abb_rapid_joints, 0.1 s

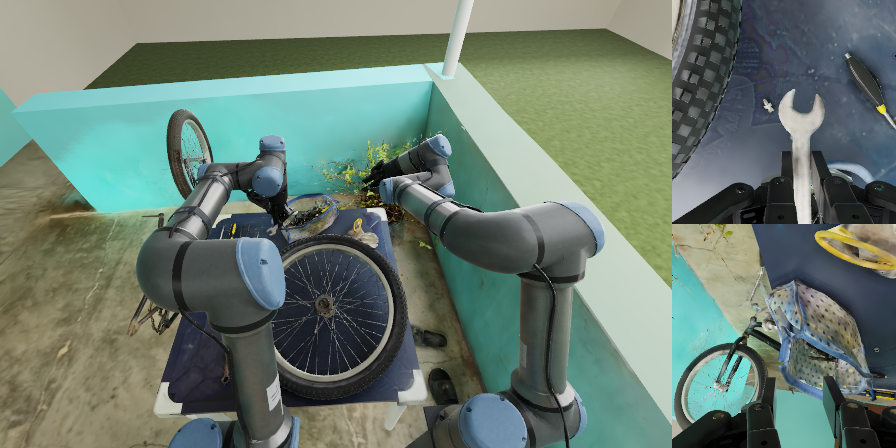R joints -80 -123 -82 -36 128 114, 761 -144 230, 28 67 -69, -96 18 -21, 34. L joints -91 -118 -77 -81 95 -143, 651 181 173, -10 10 -99, 63 77 1, 15. Camera -88 15 969, 67 -4 -74, -7 -100 -2
T_ROB_R: MoveAbsJ [-80.4,-123.1,-81.8,-35.9,127.8,114.3], vmax, fine, tool0;
T_ROB_R: g_MoveTo 33.8;
T_ROB_L: MoveAbsJ [-91.3,-118.2,-76.6,-81.3,95.5,-143.4], vmax, fine, tool0;
T_ROB_L: g_MoveTo 14.8;

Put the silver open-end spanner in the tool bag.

T_ROB_R: g_MoveTo 34.1;
T_ROB_L: MoveAbsJ [-95.4,-126.2,-63.8,-84.7,96.8,-139.3], vmax, fine, tool0;
T_ROB_L: g_MoveTo 0.2;
